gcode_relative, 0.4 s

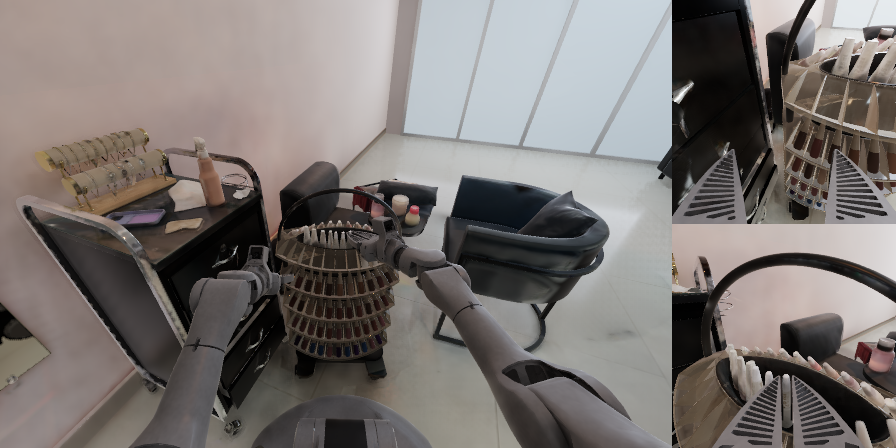R 626 -24 779, 81 51 -30, 53 -85 -1, 11. L 516 231 690, 77 2 -64, 1 -100 -1, 119. Base. Camera -115 23 1314, 83 1 -55, 1 -100 1

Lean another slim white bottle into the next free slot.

T1 G91 G1 X5.3 Y-8.3 Z28.2 A-0.1 B-0.4 C-2.5 S5.2
